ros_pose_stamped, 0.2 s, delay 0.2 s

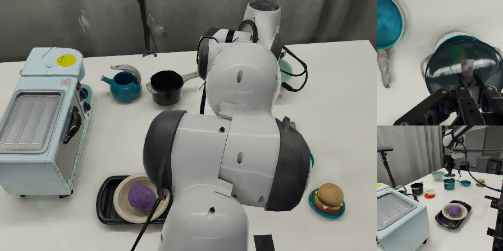R 664 -245 158, 1 0 -100, 22 98 0, 13. Camera -26 -22 938, 63 -5 -77, -8 -100 -1
pose: {position: {x: 0.6640, y: -0.2450, z: 0.1582}, orientation: {x: 0.109, y: 0.994, z: -0.001, w: 0.003}}
gripper: {position: 0.0132}

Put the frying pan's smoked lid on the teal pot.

pose: {position: {x: 0.6669, y: -0.2420, z: 0.1583}, orientation: {x: 0.107, y: 0.994, z: -0.002, w: 0.000}}
gripper: {position: 0.0001}
